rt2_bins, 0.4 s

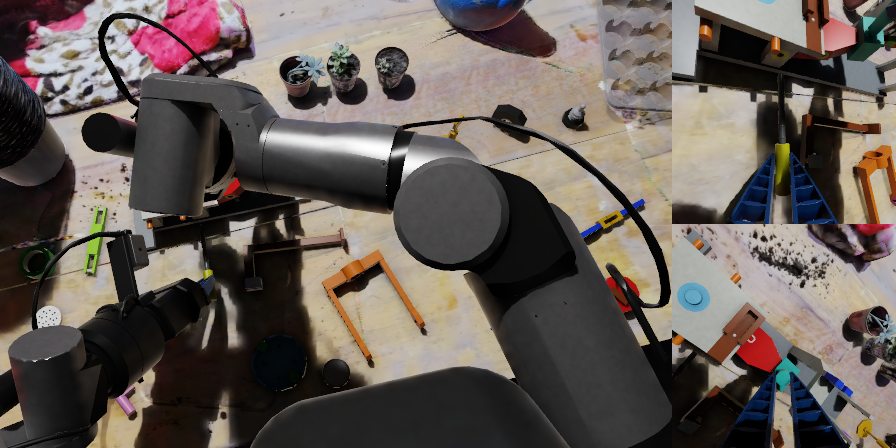R 490 60 124, 35 -9 -93, 66 -68 31, 13. L 348 144 47, 52 -42 -75, 2 -86 50, 13. Camera 144 -7 841, 30 -6 -95, -21 -98 0

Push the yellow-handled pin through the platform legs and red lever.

0 130 128 128 128 128 135 255 128 128 128 128 128 128 255
